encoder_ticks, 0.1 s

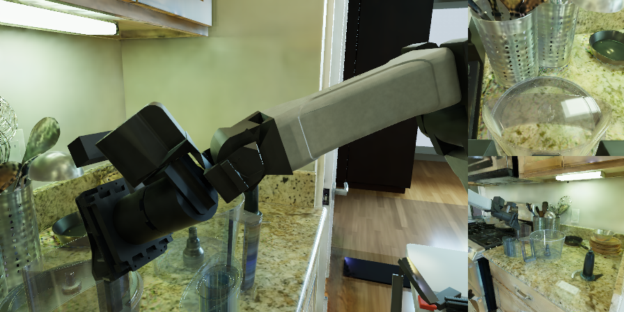R joints 31 123 102 -15 35 22, 531 221 135, 86 -15 -48, -17 -99 1, 25. Camera 233 528 378, 37 -90 -24, -93 -38 0
2402,3444,3208,1873,2450,2300,25

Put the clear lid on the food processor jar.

2404,3443,3209,1895,2459,2300,0
